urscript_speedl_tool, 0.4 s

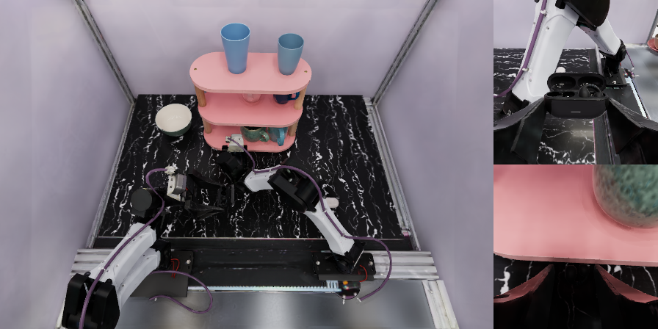R -53 952 607, -1 30 95, 100 -1 1, 45. L -82 711 304, 99 -15 3, 3 0 -100, 68. Camera 973, -1 87 50, 100 1 0

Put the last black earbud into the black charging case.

speedl(in_tool([0.002, 0.001, 0.001, 0.00, 0.00, 0.00]), a=5) # right
rq_move(124) # right
speedl(in_tool([0.000, 0.000, 0.000, 0.00, 0.00, 0.00]), a=5) # left
rq_move(173) # left
